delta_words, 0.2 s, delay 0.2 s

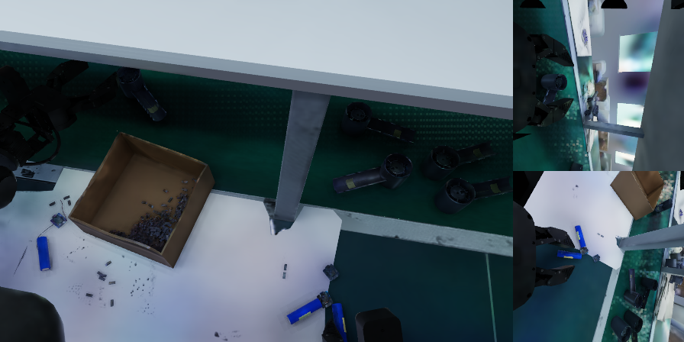R 163 728 59, -9 84 54, 98 -1 18, 47. L -342 641 579, 47 18 86, 88 0 -48, 82. Camera 770, 0 89 45, 100 0 0

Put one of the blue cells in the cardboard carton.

R left 3 down 24 away 6 tipaway 0 close 3 L right 0 tipaway 0 close 1
